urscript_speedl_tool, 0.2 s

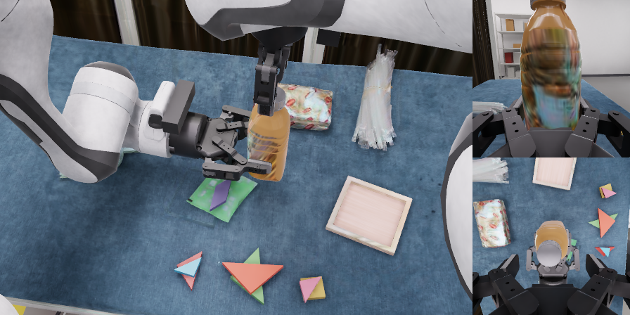R 51 557 546, 0 100 2, -24 2 -97, 85. L 50 704 549, 97 0 -24, -24 0 -97, 60. Camera 820, 0 80 60, 100 0 0

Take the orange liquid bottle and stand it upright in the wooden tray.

speedl(in_tool([0.000, 0.000, 0.000, 0.00, 0.00, 0.00]), a=5) # right
rq_move(0) # right
speedl(in_tool([-0.002, 0.000, -0.002, 0.00, 0.00, 0.00]), a=5) # left
rq_move(194) # left
